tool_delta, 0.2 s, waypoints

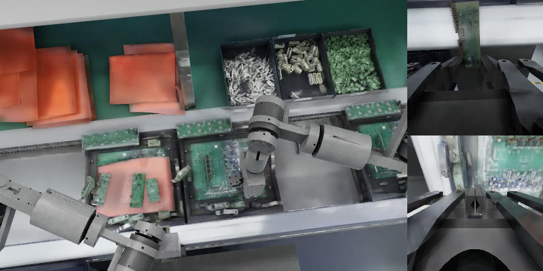R 116 1076 310, 0 100 0, -11 0 99, 1. L -99 1113 142, 1 100 -1, 99 -1 11, 33. Camera 1238, 0 91 41, 100 0 0

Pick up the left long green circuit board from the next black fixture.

R499499501500501499499 L500500500501501500491
